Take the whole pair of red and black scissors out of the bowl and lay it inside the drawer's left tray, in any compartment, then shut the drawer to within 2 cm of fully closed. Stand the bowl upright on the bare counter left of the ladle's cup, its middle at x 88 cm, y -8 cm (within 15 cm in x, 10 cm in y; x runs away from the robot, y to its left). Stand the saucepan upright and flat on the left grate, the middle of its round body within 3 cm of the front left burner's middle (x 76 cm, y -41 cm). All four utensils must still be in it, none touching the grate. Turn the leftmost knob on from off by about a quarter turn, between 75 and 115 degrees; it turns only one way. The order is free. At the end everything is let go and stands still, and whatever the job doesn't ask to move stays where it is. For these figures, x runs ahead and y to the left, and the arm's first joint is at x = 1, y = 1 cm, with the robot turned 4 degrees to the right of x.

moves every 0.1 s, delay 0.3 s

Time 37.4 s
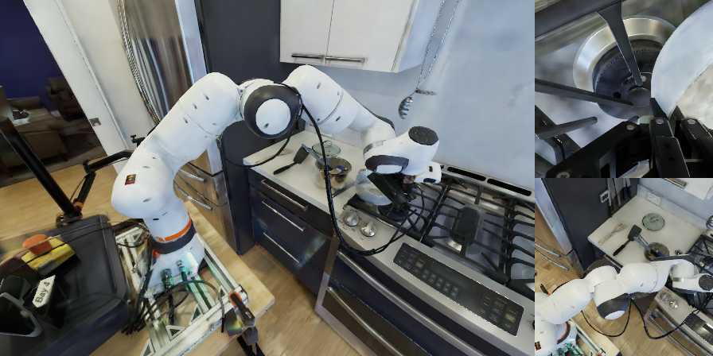C535 R624635406526591533459479589007e498533371

R500483500
R500467500
R501452500
R500439506
R498431511500502500493
R494439531499505501493
R491450547499508501493
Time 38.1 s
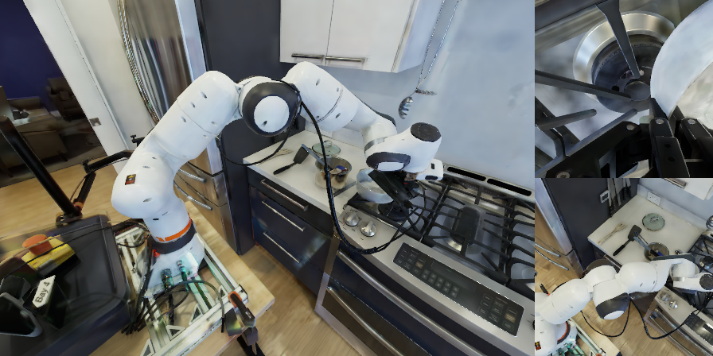C535 R624629406526590534458479588007e496530371

R488468564499510502493
R487482573499511502493
R489489575498512501493
R493491574498513499493
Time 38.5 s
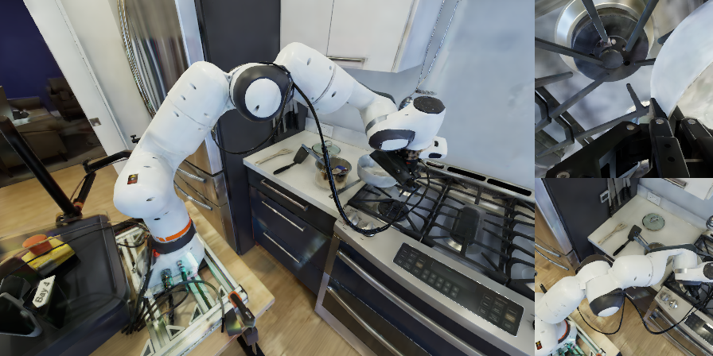C535 R623615415527590534460478589007e493525373

R498491573499513498493
R502491573499513497493
R506491574499513496493
R510491576499514496493
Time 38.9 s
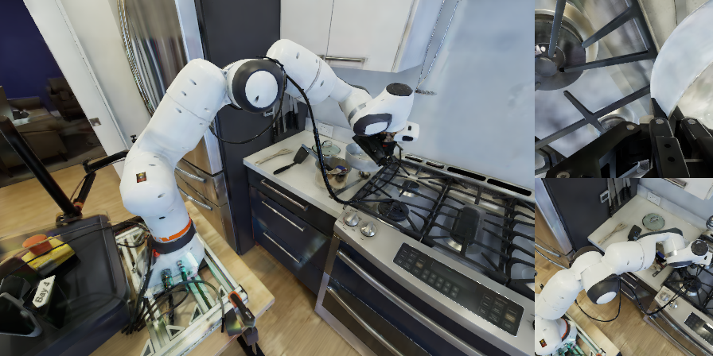C535 R615614438526591531468478592007e489524383

R511495578500513495493
R511499578500513495493
R511514566500510496493
R512526554499509496493
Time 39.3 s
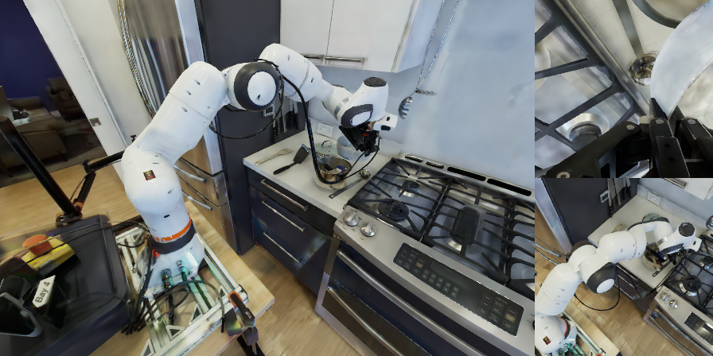C535 R609614459528592528477478595007e486528392

R514536537499506497493
R517540525499505497493
R518532517500504496493
R518523515500504496493
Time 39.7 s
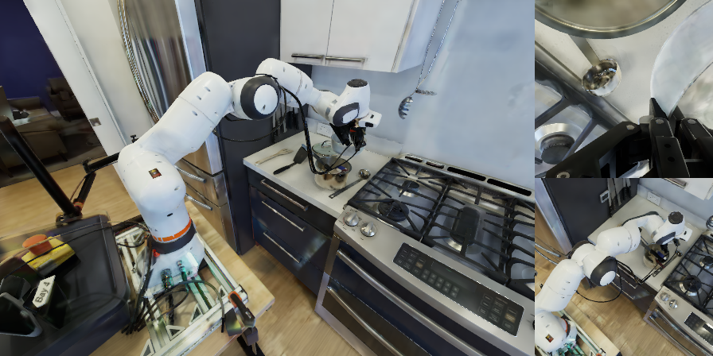C535 R606620477530592526483478596007e486538401

R518507514501503495493
R517495513502503495493
R517488512502503495493
R516486511502503495493
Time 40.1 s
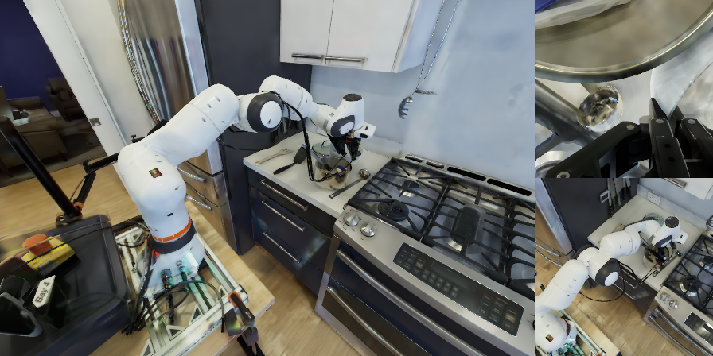C535 R606634479529593523485480597007e488548403

R515486510502503495493
R513489509502503496493
R512490509502503496493
R511488510502502496493
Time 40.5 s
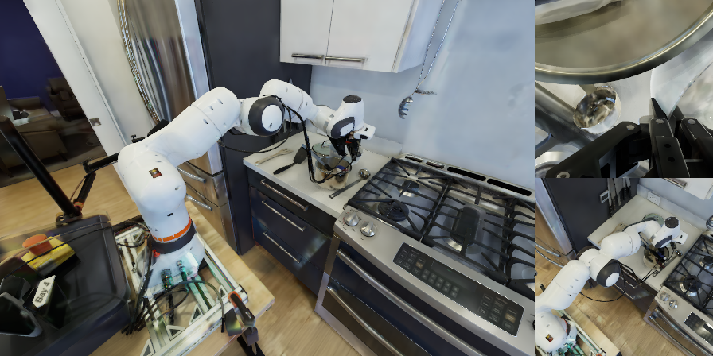C535 R607635480530592524485480597007e489551404

R509486510502501496493
R506486509502500497493
R504489506
R501494502
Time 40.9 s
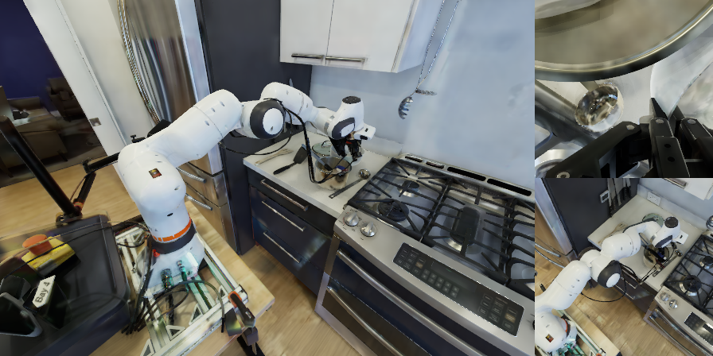C535 R610635481533592523487480597007e489553404

R500498500
R499502498
R499502498
R498502499
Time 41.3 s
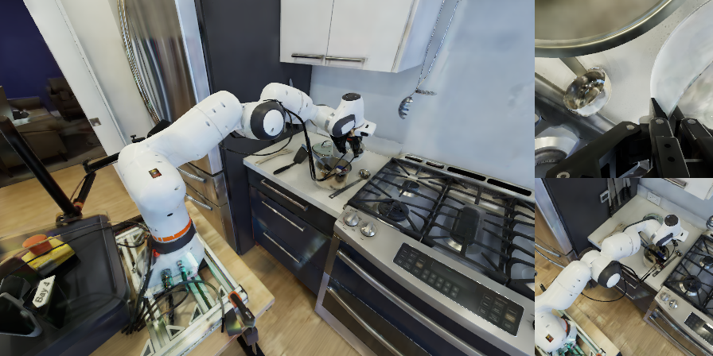C535 R611631483535591524487479597007e489554404

R498501499
hold
hold
hold
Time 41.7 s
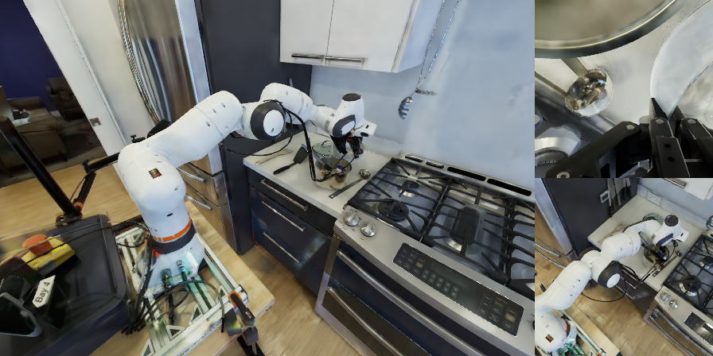C535 R611632482535591524487479597007e490554404

R498507500
R498514500
R498522500
R499528500
R500529501
R500527503
R501522504
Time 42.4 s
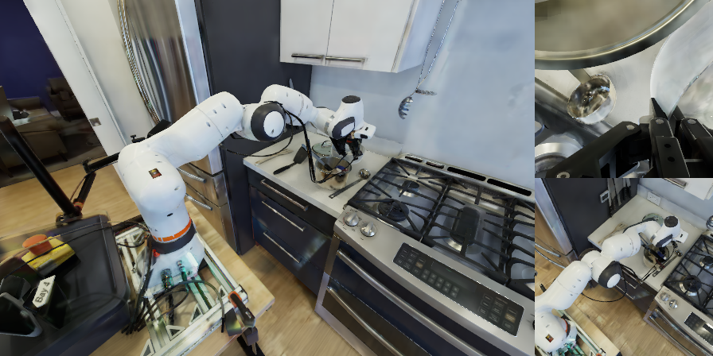C535 R610636482534591523487480597007e490556404

R502516505
R503511505
R504508505
R503505505
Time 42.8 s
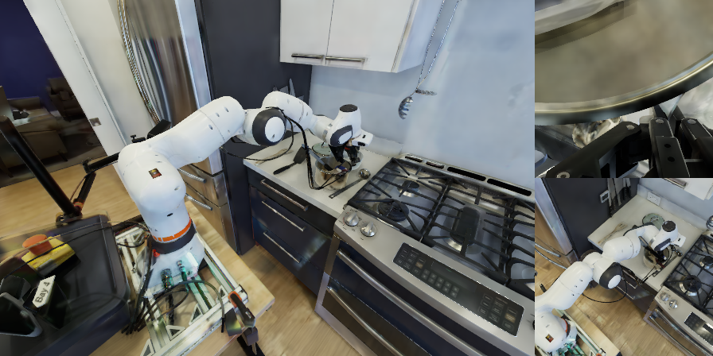C535 R610644481534591522487481597007e490559404

R503505504
R502505504
R502505503
R501505503
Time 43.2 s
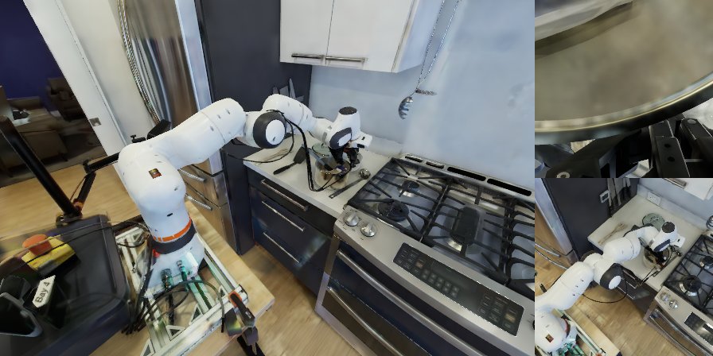C535 R610646482534591523487481597007e490561404

R501505503
R501504502
R501504502
R501503501
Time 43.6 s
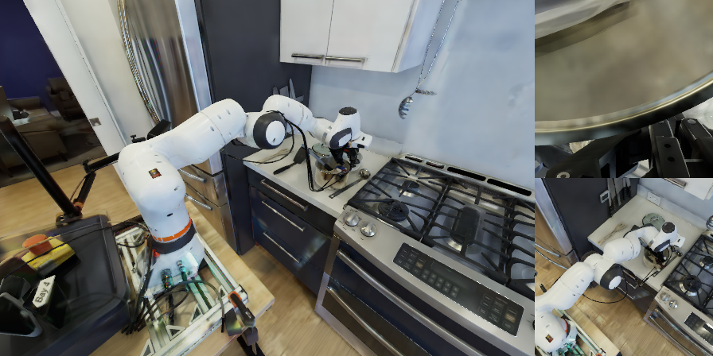C535 R610646482534591523487480597007e491562404

R500502501
hold
R499502500
R499502499
